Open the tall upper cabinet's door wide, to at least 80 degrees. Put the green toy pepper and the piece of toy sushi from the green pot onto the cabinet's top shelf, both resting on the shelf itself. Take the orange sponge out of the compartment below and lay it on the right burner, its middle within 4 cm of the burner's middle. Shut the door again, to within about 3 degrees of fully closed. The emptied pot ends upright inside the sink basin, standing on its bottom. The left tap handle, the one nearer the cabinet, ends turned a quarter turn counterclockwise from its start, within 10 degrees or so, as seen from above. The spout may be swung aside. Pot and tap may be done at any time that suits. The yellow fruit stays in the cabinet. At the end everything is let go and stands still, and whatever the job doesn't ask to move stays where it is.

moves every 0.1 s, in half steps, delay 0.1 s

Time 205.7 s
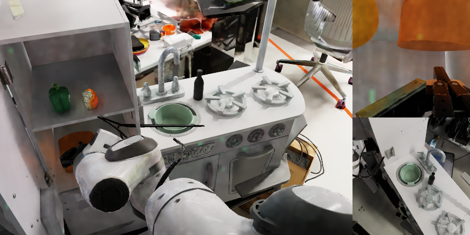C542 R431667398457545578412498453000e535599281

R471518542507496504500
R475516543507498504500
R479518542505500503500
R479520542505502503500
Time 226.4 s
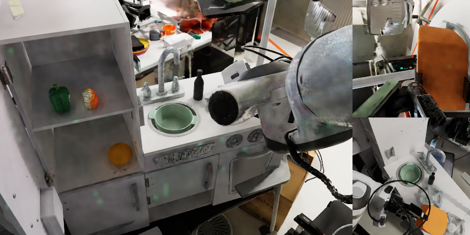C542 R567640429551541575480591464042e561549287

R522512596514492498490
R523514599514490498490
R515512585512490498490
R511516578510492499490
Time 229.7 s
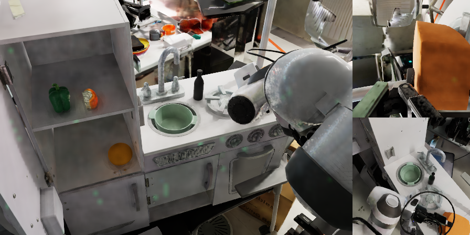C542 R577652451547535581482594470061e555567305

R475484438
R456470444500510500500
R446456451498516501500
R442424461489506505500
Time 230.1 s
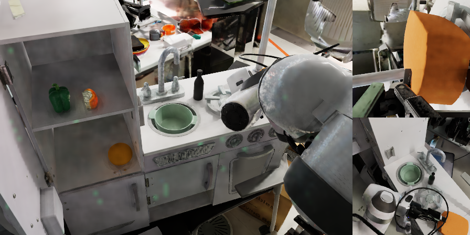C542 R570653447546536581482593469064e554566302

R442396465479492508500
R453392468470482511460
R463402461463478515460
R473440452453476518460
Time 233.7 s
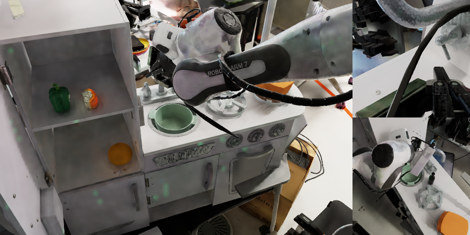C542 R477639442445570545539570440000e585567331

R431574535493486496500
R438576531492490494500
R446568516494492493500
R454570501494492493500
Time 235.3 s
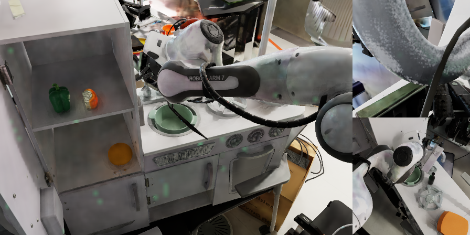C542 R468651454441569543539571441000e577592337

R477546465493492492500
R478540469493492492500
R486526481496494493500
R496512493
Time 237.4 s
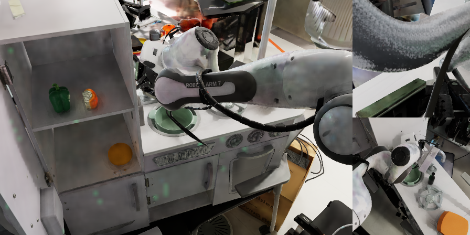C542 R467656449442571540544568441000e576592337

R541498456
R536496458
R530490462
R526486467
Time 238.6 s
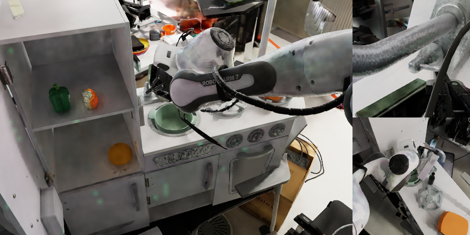C542 R476657446444573539545566440000e584581337

R501484481
R501482481
R503488480
R505498482
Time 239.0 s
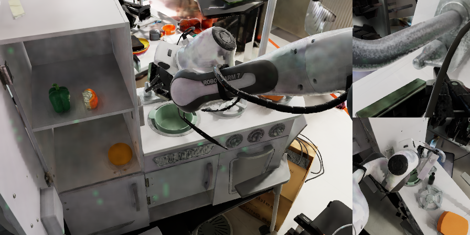C542 R476655445443572539544567441000e585579337

R504508484
R501510489
R499510496
R498504501
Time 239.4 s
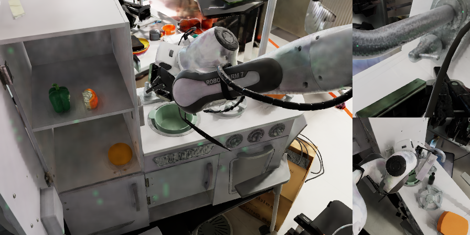C542 R477655443443572538545567441000e586577337

R497500505
R498498507
R498498507
R498500507
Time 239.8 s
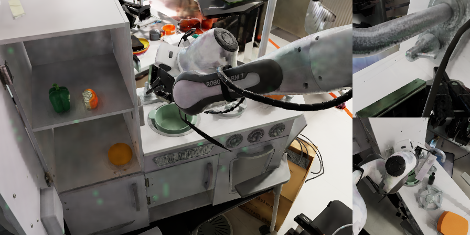C542 R477655442443572538545567440000e586577337

R498500507
R497498505
R497500505
R497500505
R497502503
R497502503
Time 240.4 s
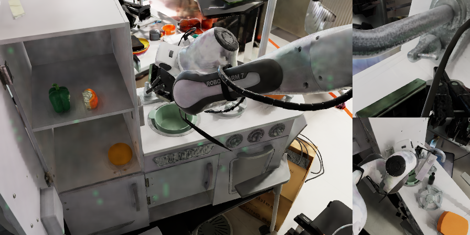C542 R477654443443572539544567441000e586577337

R496504501
R496504501
R501504504
R504504507
R505504509
R507504510
R509504510
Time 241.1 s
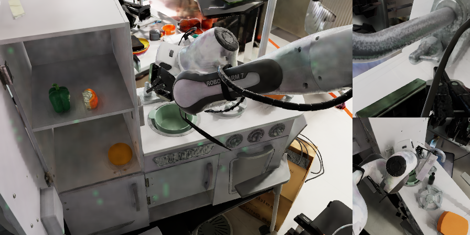C542 R477654444443572539544567441000e586578337

R511502509
R511502507
R508502506
R505502503
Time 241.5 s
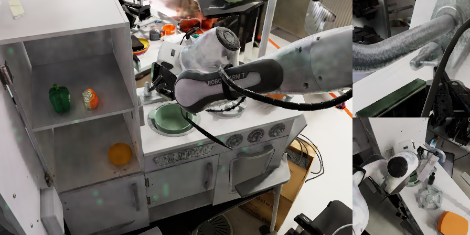C542 R478655445443572540543568440000e587578337

hold
hold
hold
hold
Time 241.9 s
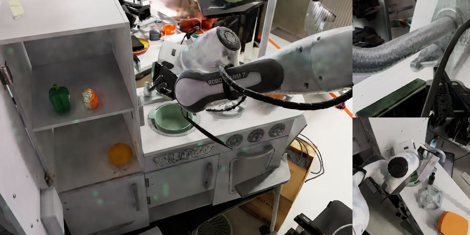C542 R479655446443572540543568440000e587578338

hold
hold
hold
hold
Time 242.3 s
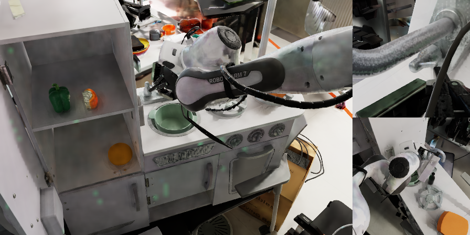C542 R479655446443572539544567440000e587578338

hold
R503490489496506501500
R508482479492514502500
R522462454485528505500
R535444429479540506500
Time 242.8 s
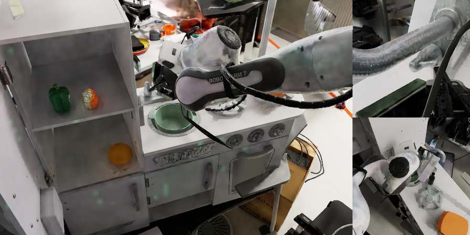C542 R479654445443572539542566438000e587577337

R557426404476548505500
R579414387474552504500
R591418385476550503500
R598424389478548502500
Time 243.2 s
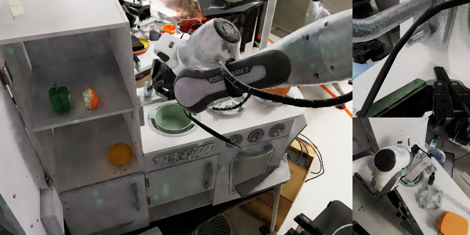C542 R479646435447575540528560425000e587565330

R597438398480546502500
R585446400480546504540
R573452395480546504540
R561456398480542504540
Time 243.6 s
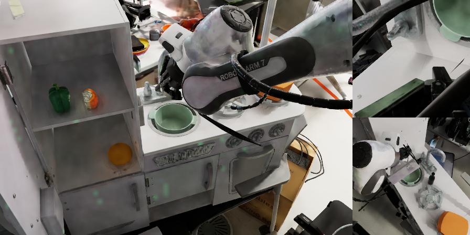C542 R487637422454579541513552415008e589549318

R550456395480542504540
R543458393481542506540
R538458395481542506540
R531460393481540506540
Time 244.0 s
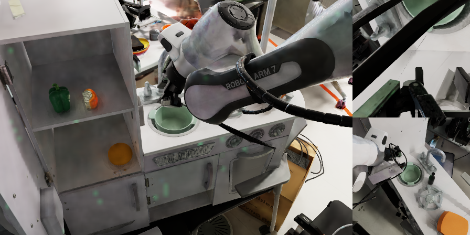C542 R488632409459581541497544410046e589540306

R529462393481540506538
R528462398483540505528
R522464399485540506519
R518466401487538506510
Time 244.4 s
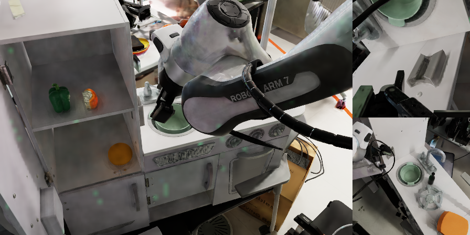C542 R486628394464584540482535408083e589535296

R514468400488538508500
R508470402488536510500
R505470405491536511500
R501470406493536512500
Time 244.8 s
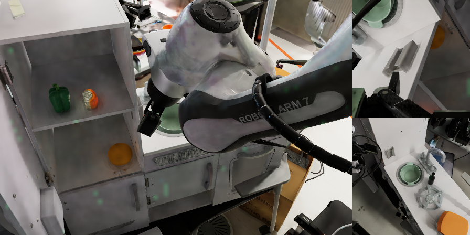C542 R482624380467586540468529410088e591532289

R511476432495528510500
R509478433495528512500
R507478431495528512500
R499476421496530514500
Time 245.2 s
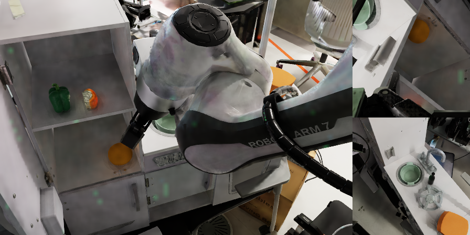C542 R478621369468585541456525414088e592530284

R503480434497524511500
R500478431497526511500
R500478429495528512500
R495476420496530514500
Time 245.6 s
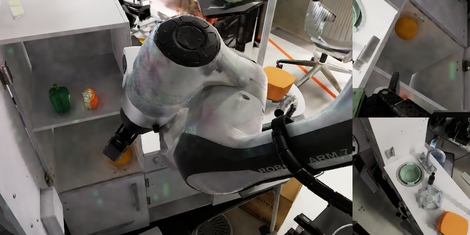C542 R473619358468584543447522418088e593529281

R500478435497524511500
R496478432497524511500
R494476431496528514500
R489476422496530514500
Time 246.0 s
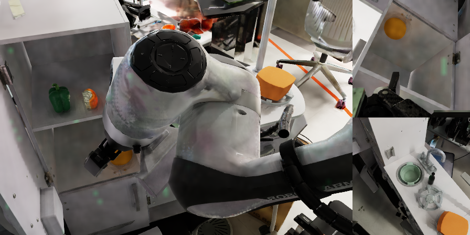C542 R469617348468583545438518424088e593529278

R494478437497524511500
R489474436497524511500
R485472436498526513500
R479470429496530516500
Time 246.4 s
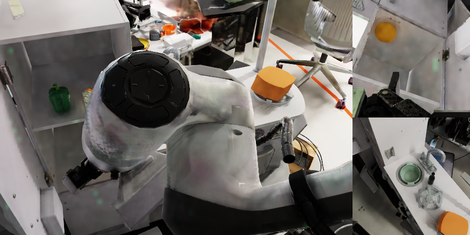C542 R465615337469583547430513430088e593528275

R485476442498524513500
R482476441497524511500
R480476439498526513500
R473476431498530513500
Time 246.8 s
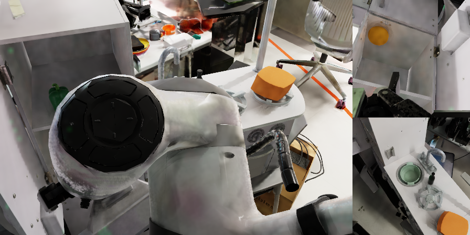C542 R461612326469582549423509437088e592528273

R477482444497524511500
R466484448497522511500
R453486454497520511500
R442488453497520509500
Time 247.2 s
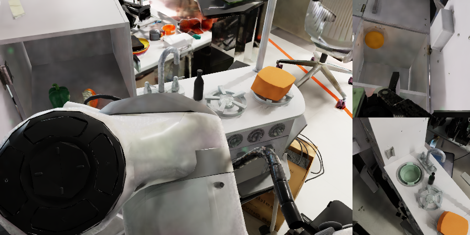C542 R457609316470580551417504445088e590529271

R425490458498516507500
R413492466497512505500
R403492475499510504500
R426496489499508504500
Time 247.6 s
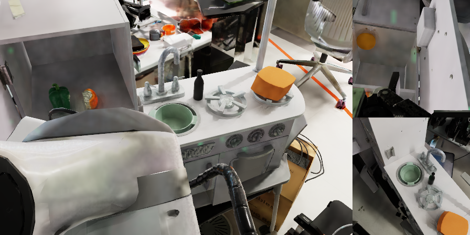C542 R447607308471580552414502449088e583531271

R428498517499508504500
R430498544499506502500
R445496546499506502500
R455498553
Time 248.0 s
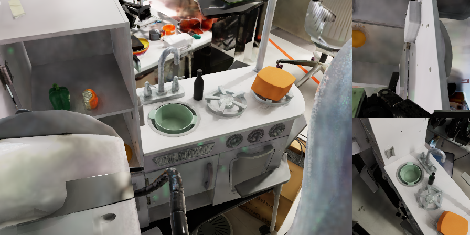C542 R437606309471580552413501450088e575536273

R467500556
R494498550
R517498543
R550498535
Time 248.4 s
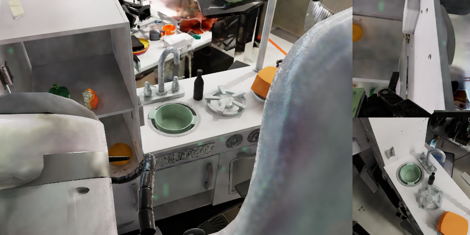C542 R433607317471580553412501452088e570539276

R578496529
R600496529499502502500
R615494530
R617494528497502503500
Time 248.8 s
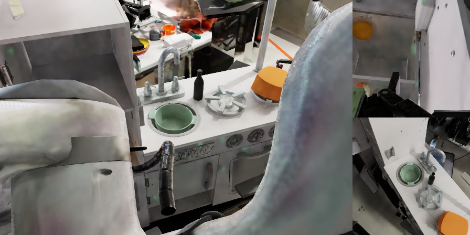C542 R439607322473580554412502453088e574536276

R619496535497504503500
R619498542495504506500
R616502545495504506500
R593504531495502506500
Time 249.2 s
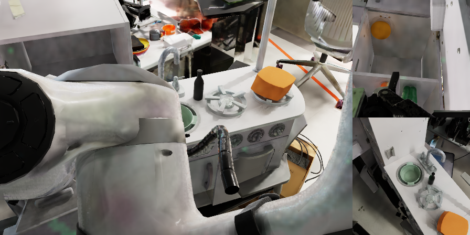C542 R452606328475579556411503455088e584532275

R587504533495502506500
R584502537495502506500
R590502548495502506500
R574500538493502506500
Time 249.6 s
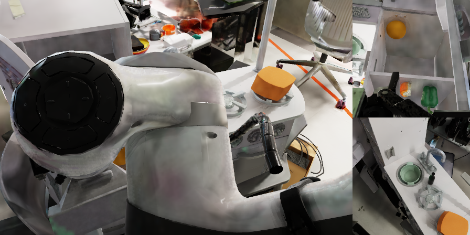C542 R462606335477579557410504457088e591529274

R571500543493502506500
R571500548493502506500
R573502557493502506500
R559504543493502506500
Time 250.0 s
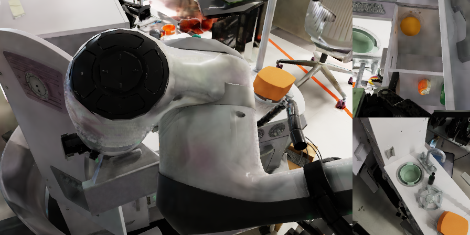C542 R470606344478579557409504459088e595528274

R556504548493502506500
R551502554493502506500
R553502566493502506500
R544502549494502508500
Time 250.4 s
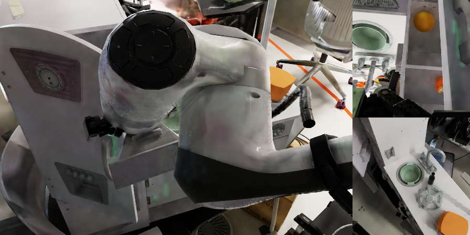C542 R477606354480579558408505461088e597527275

R537502556492502509500
R532504559492502509500
R530504572494504508500
R521504556494502508500
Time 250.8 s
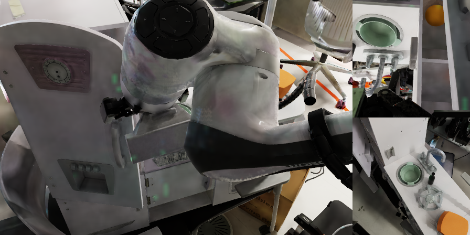C542 R482605364481579558407504463088e598527276

R509504566494502508500
R499504573494502508500
R494502585496504507500
R492502571496504507500
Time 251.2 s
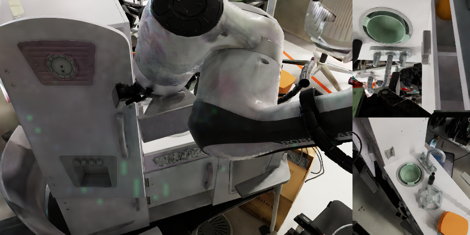C542 R485606373481580557406504465088e597528279

R488502566498502507500
R484502559496502507500
R485500555496502507500
R486500550496502507500
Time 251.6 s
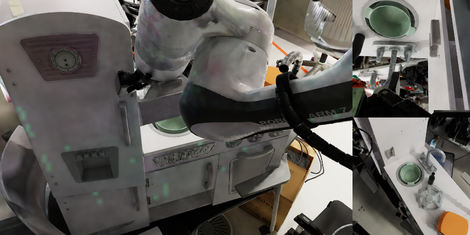C542 R485606383483580558406504466088e593530283

R487498546498502507500
R489498539498502507500
R489498533498500507500e492508523
R492498529498500507500e496508522
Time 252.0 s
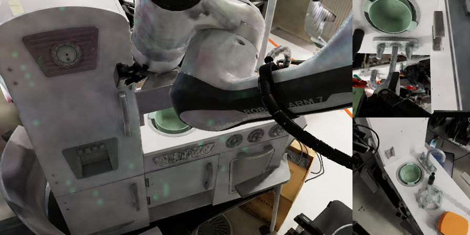C542 R484606388483580558406504467088e590531285

R494498523498500507500
R494498523498502507500
R492498521
R491498517
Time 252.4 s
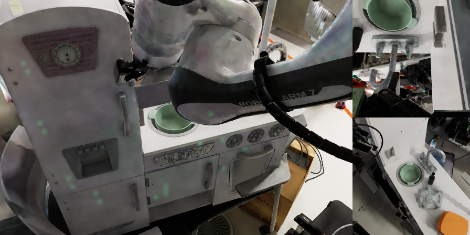C542 R483606391483580557405503468088e589532288

R494498514
R497498509
R498498507
R499496504
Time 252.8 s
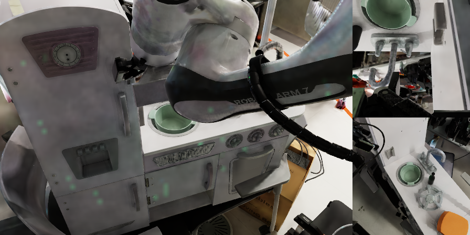C542 R482607393483580558405502468088e588533289

R499496504
hold
hold
hold
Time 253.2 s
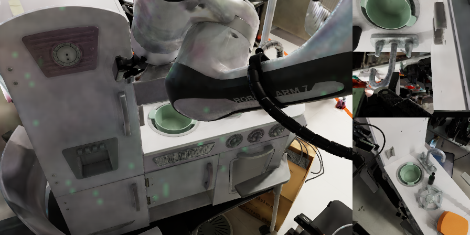C542 R482606393482580557405501468088e588533289

R504490486
R510484470
R519476451
R527472436
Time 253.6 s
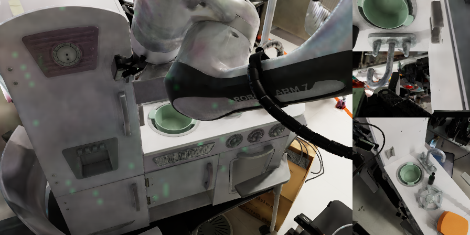C542 R481605392480580557405500467088e589532288

R535474427
R540480430
R541486436
R539494449499506496500
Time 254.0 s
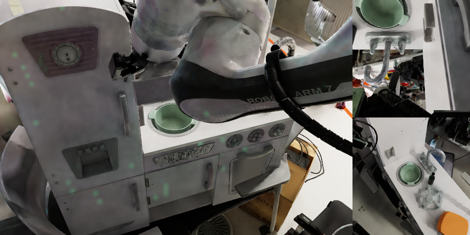C542 R482601386478579557406498466088e592530285

R536498454498506494500
R536500458498506494500
R534500459498506494500
R534498461498506494500
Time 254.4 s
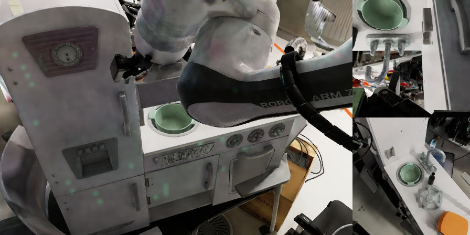C542 R483599382477579557406498465088e595529282

R536496460498508494500
R534496461499508496500
R533500465499508496500
R531502470500506494500
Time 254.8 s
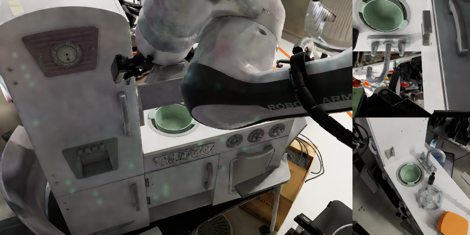C542 R484598380477579556406498465088e596528281

R530506474500506494500
R529506477500506494500
R527506479500506494500
R528504481500508494500
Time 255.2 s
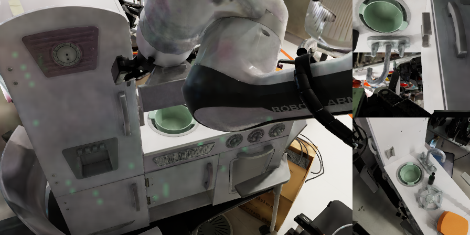C542 R485598379478580556406498465088e597528280

R525500484501506496500
R517498489
R511498497
R505500503
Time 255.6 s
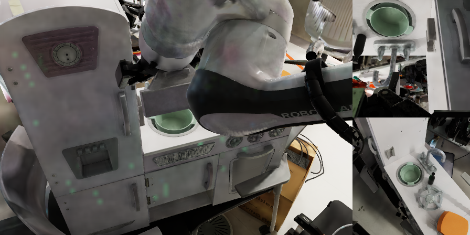C542 R487598376481580557405500468088e599527278

R502502506
R497502505
R495502504
R492502502
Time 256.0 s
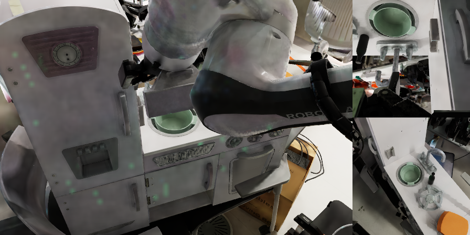C542 R489598376481580557405500468088e600527278

R492502502
R495502504
R495502504
R495500504
R495500504
R495500504
R495500504
R495500504
R495498504
R495496504
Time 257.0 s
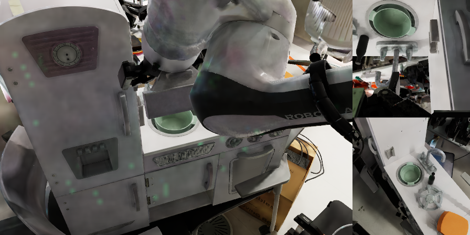C542 R488599376481580557405501468088e599527278

R495496504
R496498501
hold
hold
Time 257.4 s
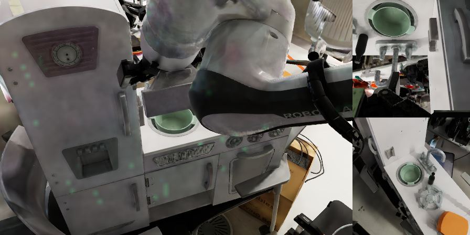C542 R488598377481580557405500468088e599527278

hold
hold
hold
hold
